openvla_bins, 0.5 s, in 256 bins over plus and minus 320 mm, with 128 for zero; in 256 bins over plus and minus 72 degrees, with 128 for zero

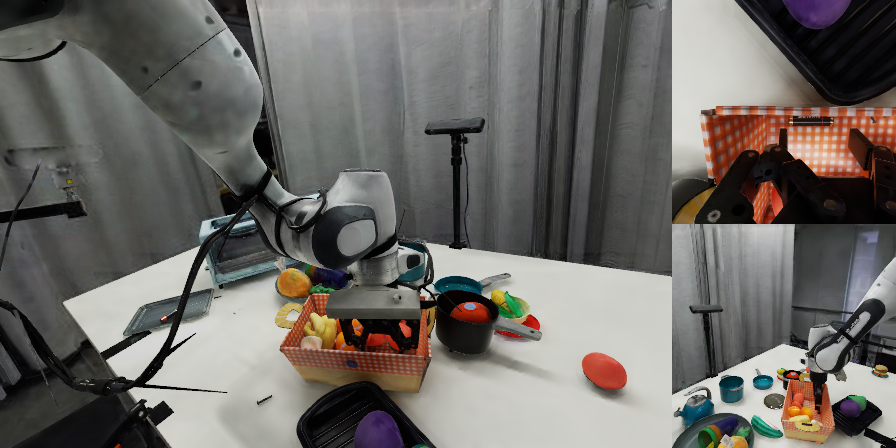R 87 248 569, 13 96 25, -96 6 28, 64. Camera 471, -15 -94 -31

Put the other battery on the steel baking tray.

129 136 130 128 128 128 185
